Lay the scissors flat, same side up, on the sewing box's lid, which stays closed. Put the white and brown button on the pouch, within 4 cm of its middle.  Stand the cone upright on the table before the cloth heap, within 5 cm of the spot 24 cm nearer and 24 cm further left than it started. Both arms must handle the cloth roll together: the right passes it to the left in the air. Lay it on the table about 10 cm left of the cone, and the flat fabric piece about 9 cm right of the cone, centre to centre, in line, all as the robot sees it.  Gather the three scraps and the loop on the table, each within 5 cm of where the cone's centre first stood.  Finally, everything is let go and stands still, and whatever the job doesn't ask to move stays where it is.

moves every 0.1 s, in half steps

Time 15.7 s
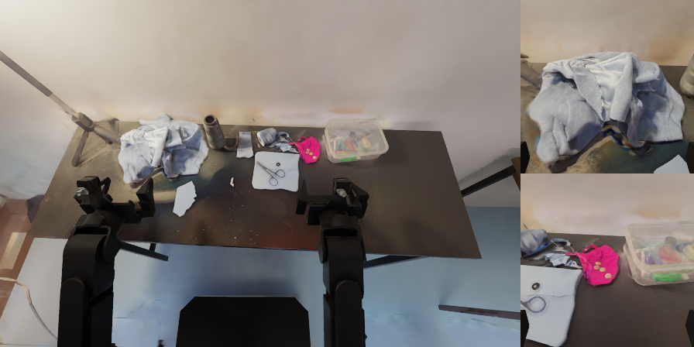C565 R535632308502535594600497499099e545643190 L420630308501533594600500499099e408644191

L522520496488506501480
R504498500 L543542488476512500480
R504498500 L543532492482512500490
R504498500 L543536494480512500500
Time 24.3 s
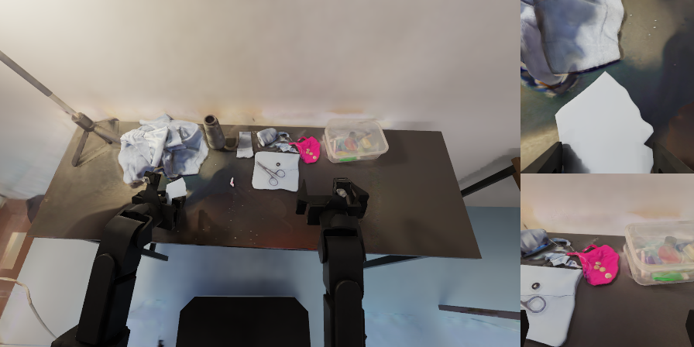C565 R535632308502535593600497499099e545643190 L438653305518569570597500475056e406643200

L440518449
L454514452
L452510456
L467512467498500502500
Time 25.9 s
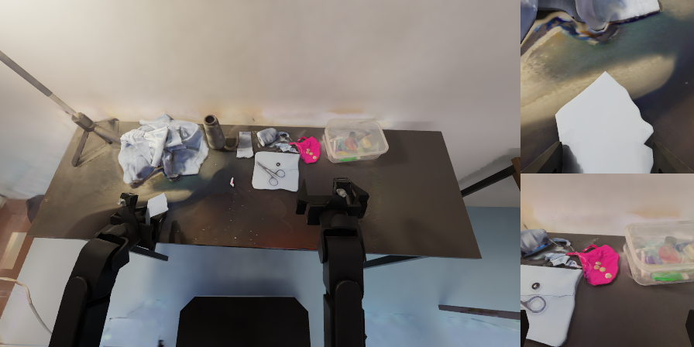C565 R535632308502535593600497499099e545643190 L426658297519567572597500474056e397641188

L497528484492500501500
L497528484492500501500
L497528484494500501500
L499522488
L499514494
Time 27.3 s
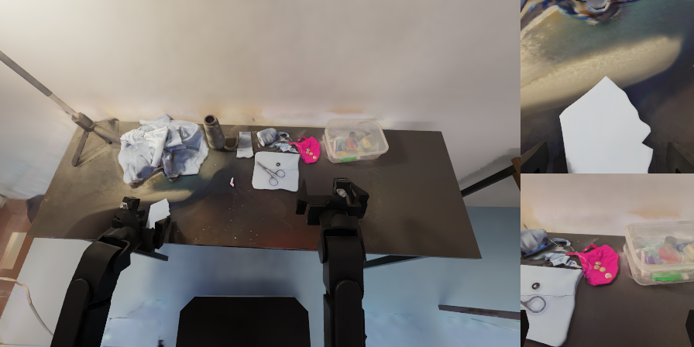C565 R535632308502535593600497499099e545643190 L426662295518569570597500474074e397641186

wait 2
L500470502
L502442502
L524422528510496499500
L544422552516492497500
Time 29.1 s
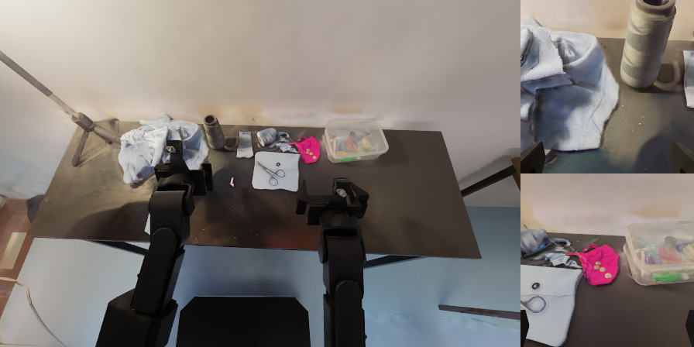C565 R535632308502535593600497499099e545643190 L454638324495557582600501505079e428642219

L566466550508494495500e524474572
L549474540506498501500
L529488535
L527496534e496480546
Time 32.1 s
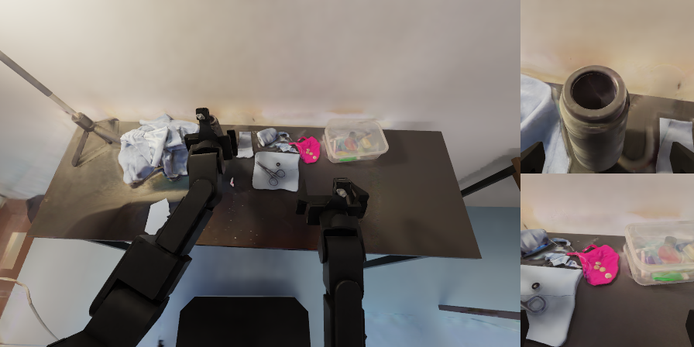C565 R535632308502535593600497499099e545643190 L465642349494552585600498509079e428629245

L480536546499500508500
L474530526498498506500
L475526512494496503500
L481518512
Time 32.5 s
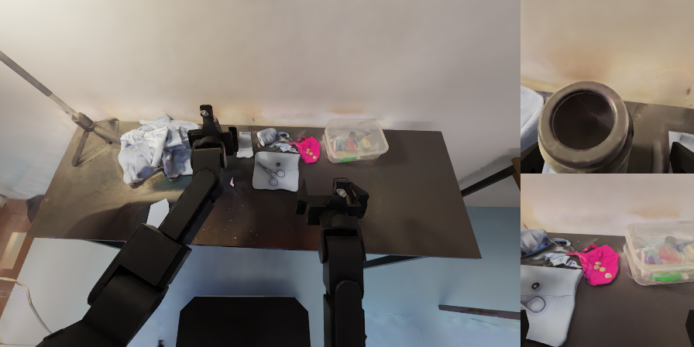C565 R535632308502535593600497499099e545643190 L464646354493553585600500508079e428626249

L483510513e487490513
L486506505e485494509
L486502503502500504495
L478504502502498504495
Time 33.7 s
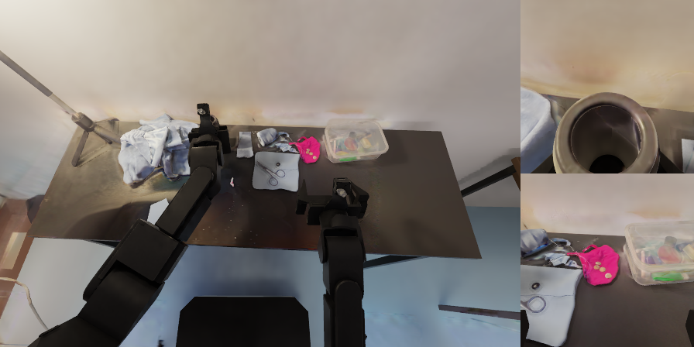C565 R535632308502535593600497499099e545643190 L462647355492553585600500509046e426625251

L500500498500500500490
L500500498500500500490
L500500500500500500495
L500500500500500500495
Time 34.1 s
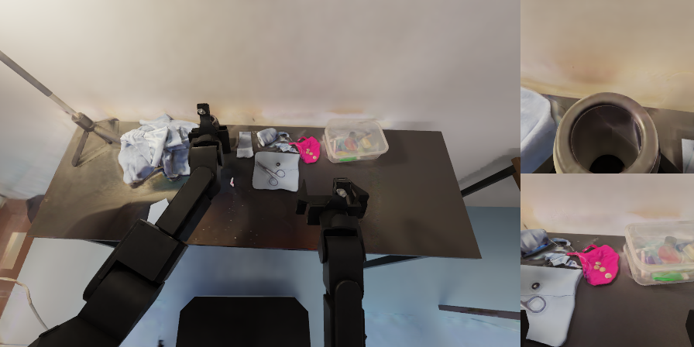C565 R535632308502535593600497499099e545643190 L462647355492553585600500509045e426625251

L500482500500500500495
L500464500500500500505
L502452502
L503438506506502501500
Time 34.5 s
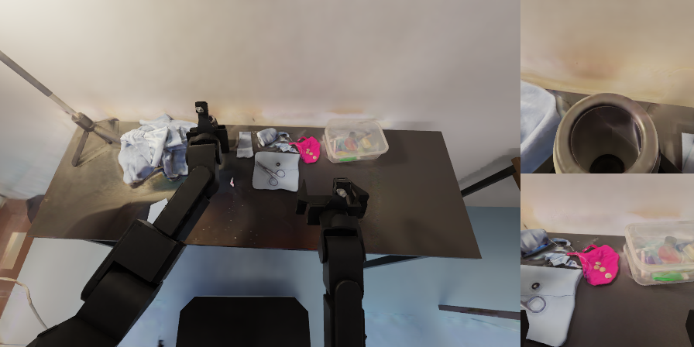C565 R535632308502535593600497499099e545643190 L462645354492556582600501509045e425624251

L505446508508502501500
L505460510508500499500e491486515
L505478506e493490511
L503480506
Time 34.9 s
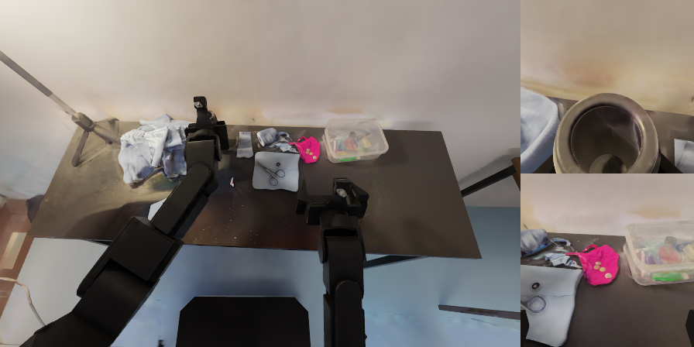C565 R535632308502535593600497499099e545643190 L462641354492555583600500510045e424623253

L503480506
L503480506
L504484504
L504490502
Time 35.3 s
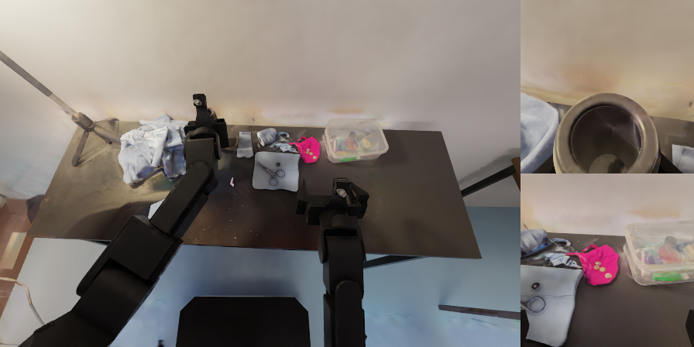C565 R535632308502535593600497499099e545643190 L462639355492554584600500509045e424623253

L502496500
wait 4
L494452496
L491406491
L466386475508502501500
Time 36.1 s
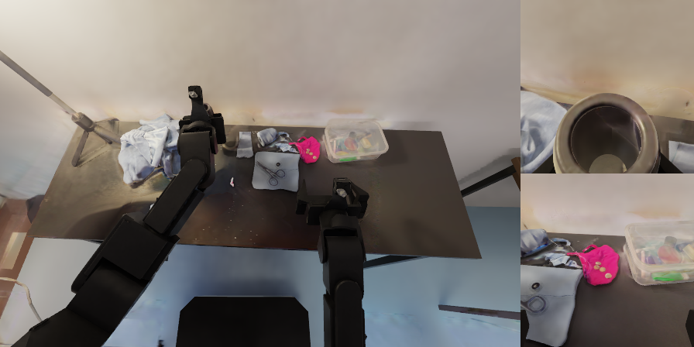C565 R535632308502535593600497499099e545643190 L460629353492556583600501510045e421622254

L446404453508502499500
L437458440
L443500437
L451522436
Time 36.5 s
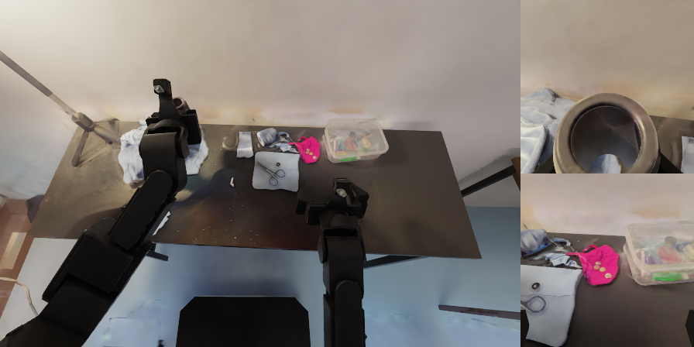C565 R535632308502535593600497499099e545643190 L449619343492553585600500509045e409623251

L465516457
L461508459
L454508450
L439514439
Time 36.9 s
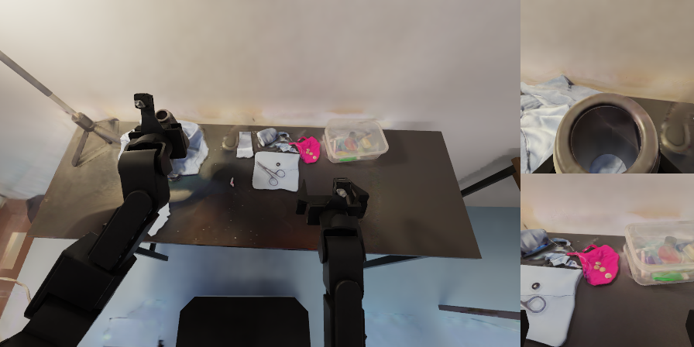C565 R535632308502535593600497499099e545643190 L442619335493552585600500508045e401626244

L454516456
L461510459
L456508450
L439514439
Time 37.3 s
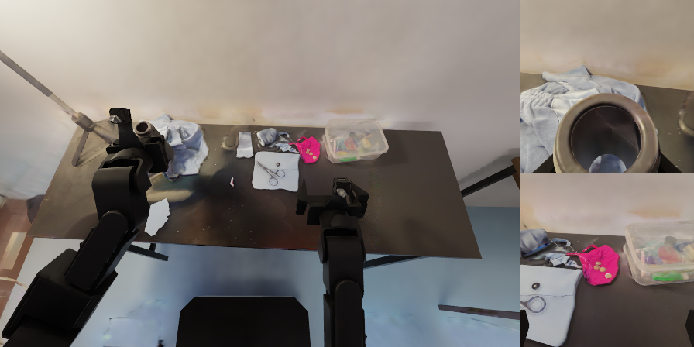C565 R535632308502535593600497499099e545643190 L433618327492552585600501509045e392627236

L454518456
L461512457
L456510450
L439512439
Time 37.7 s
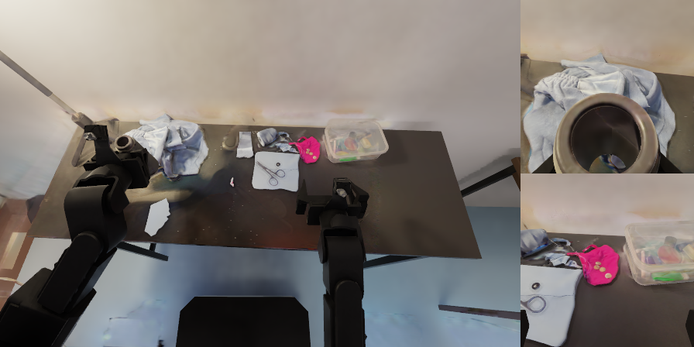C565 R535632308502535593600497499099e545643190 L425619318492552585600500509045e384628228

L456512456
L461508457
L456510450
L437514439
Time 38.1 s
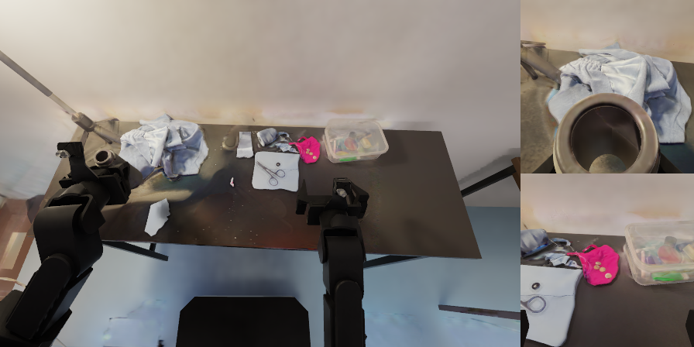C565 R535632308502535593600497499099e545643190 L416619310493552585600500509045e376627218

L456512456
L463518459
L460532454
L441546441
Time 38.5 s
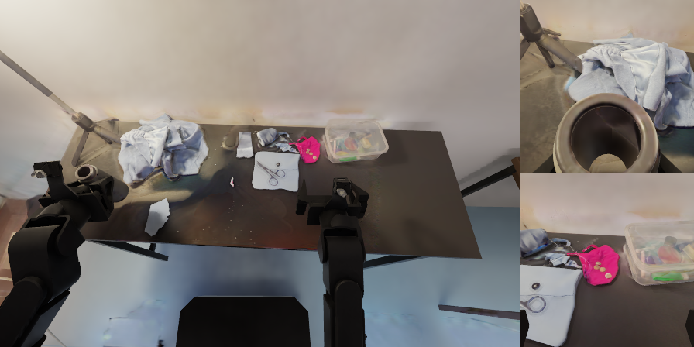C565 R535632308502535593600497499099e545643190 L408622302493552585600499508045e369625207

L459532460
L480544476
L489562487e512514453
L484592479492498499500
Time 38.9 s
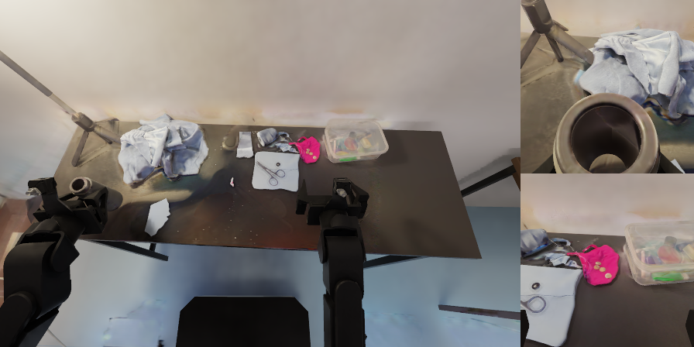C565 R535632308502535593600497499099e545643190 L405627299493549587600501507045e366624198

L481586482488494497500
L489572487490496497500
L491560491494496498500
L491568487490496497500
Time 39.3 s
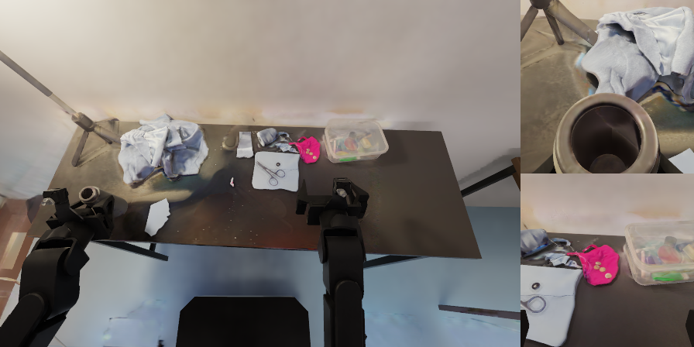C565 R535632308502535593600497499099e545643190 L403636298493550587600501507045e367625193

L493560487490496497500
L493552489492496499500
L497546492494496498500
L497548488492498497500
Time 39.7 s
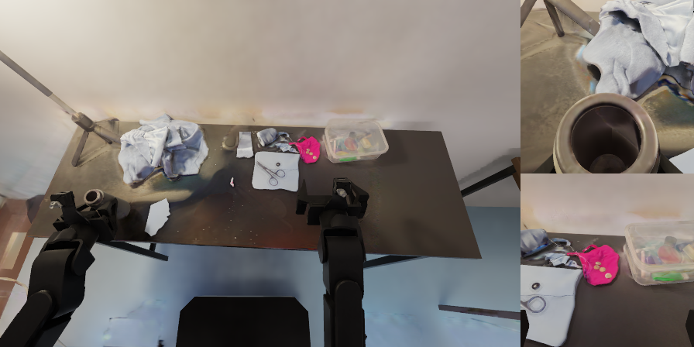C565 R535632308502535593600497499099e545643190 L403641298493549587600501508045e368626192

L499548488490498497500
L495546488492496499500
L497544490494498498500
L499542488492498497500
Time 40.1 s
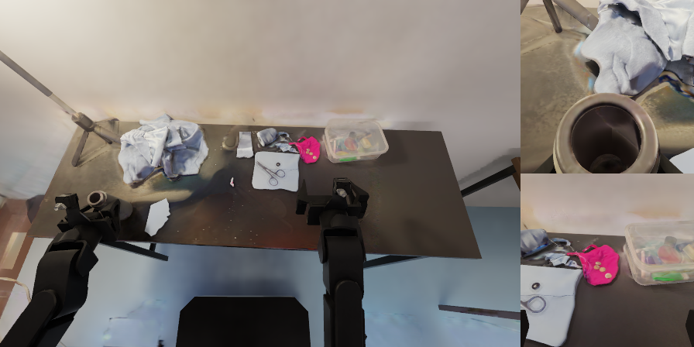C565 R535632308502535593600497499099e545643190 L403643298493549587600501508045e369626191

L497538486490496497500
L499530488492496497500
L499526490494498498500
L499526490494498499500
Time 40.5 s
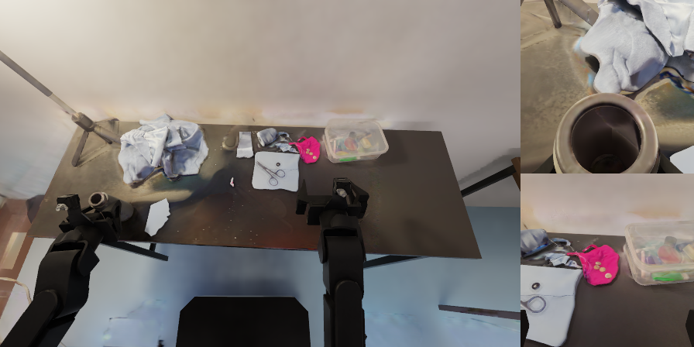C565 R535632308502535593600497499099e545643190 L403645298493550586600500508045e369626191

L497528488492498499500
L499522490494498499500
L498512496
L502506498
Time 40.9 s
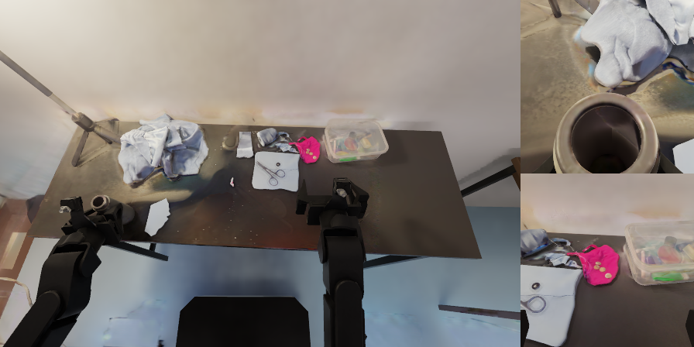C565 R535632308502535593600497499099e545643190 L403647297492552585600500509045e370627190

L500506498
L500506498
L498504498
L498504498
L498504498
L500504498
L498504498
L498504500
L498504500
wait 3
R485506515495506514462 L498504500500500500534
R467512531488512527462 L498502500500500500534
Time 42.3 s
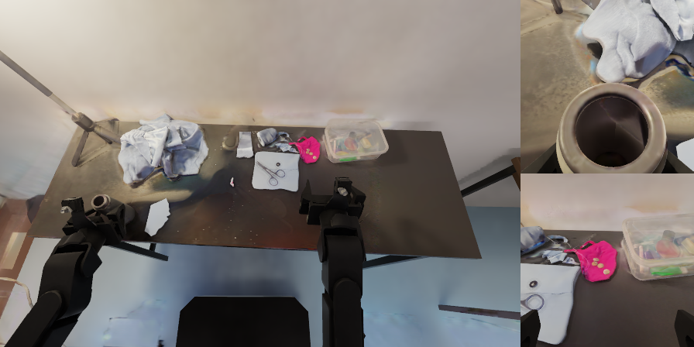C565 R535634308504539592600501495074e542644192 L402649296491553584600501510065e370627189

R450508546489514533477 L504480474502500500523
R450508546489516533500 L510454455504502498505
R470512528492510519500 L513454463506504499500
R468512527492510519500e477498536 L507442466508504501500
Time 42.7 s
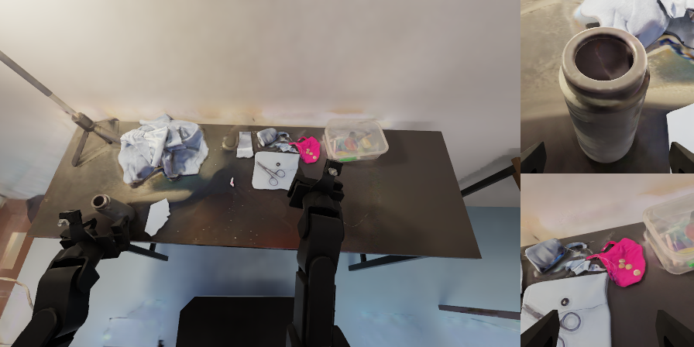C565 R528635315506545589596521483060e529645202 L404648288492556582599500510078e369626184

R467516531488514525500e478494548 L502434456508502503500
R459506531493504515500 L505444464508504503500
R457504533494508520500 L517438483511518507500
R455516534488514527500e466490549 L522422496517528513500
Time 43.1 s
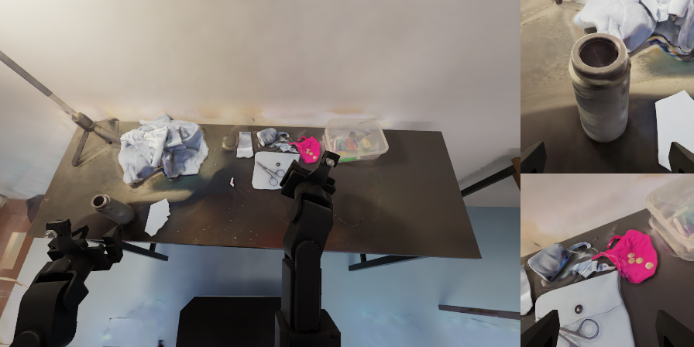C565 R524637320507552585590533472060e524644209 L405640282495554584600503504078e366623180

R446518544485518531500e462486565 L528420498520532520495
R444506547490514525500 L540430505520534520495
R440512543488516529500 L553446509517536515494
R442518541485520531500e457476561 L555446515521534518500
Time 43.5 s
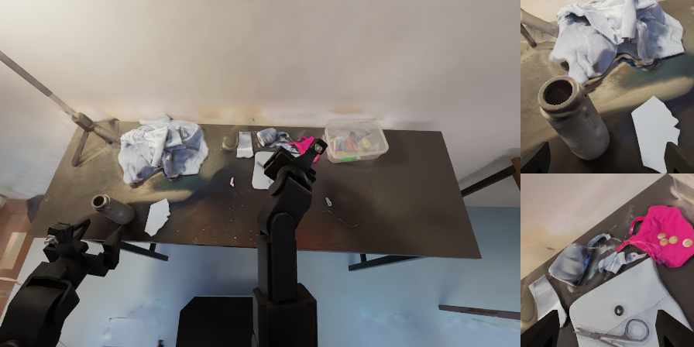C565 R514639328507560579576548457060e516641221 L412633282508547588597516483071e359617182

R468512527491512517500e498484544 L535452515517520509500e490494521
R471508530493508509500 L539460513517522507500
R489510517495508508500e508490529 L531466511515516507500e495496518
R468512527491510517500e492480544 L537468515515520509500
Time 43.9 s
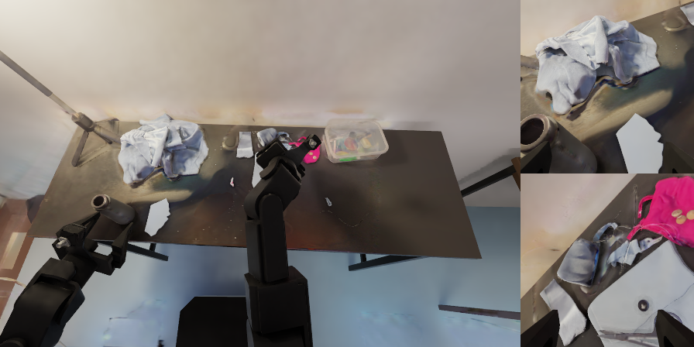C565 R510641332507565575566554447060e514638228 L419629284517540590593523472071e359616185

R478504520495508508500e503486534 L529470512513516507500e492494523
R487500515e514490523 L507476509508506505500e493494515
R474504518493506507500 L523476512513514509500
R491508517493510507500e504486528 L523474512513514509500e492494521
